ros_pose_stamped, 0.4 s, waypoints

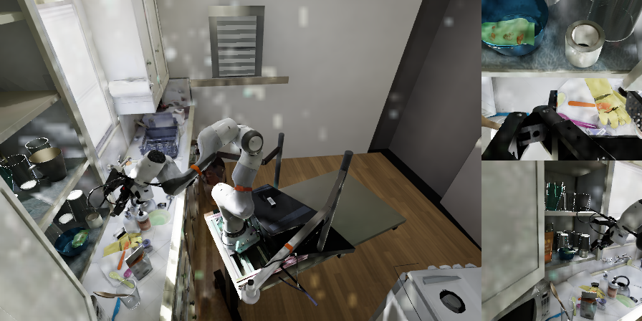R 521 -61 453, 64 -19 -74, -30 -95 -2, 72. Camera 330 841 1250, -33 -74 -59, -91 41 0
pose: {position: {x: 0.5210, y: -0.0607, z: 0.4531}, orientation: {x: 0.923, y: -0.145, z: 0.355, w: 0.047}}
gripper: {position: 0.0719}

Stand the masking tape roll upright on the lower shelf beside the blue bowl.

pose: {position: {x: 0.5229, y: -0.0607, z: 0.4513}, orientation: {x: 0.923, y: -0.147, z: 0.352, w: 0.047}}
gripper: {position: 0.0721}
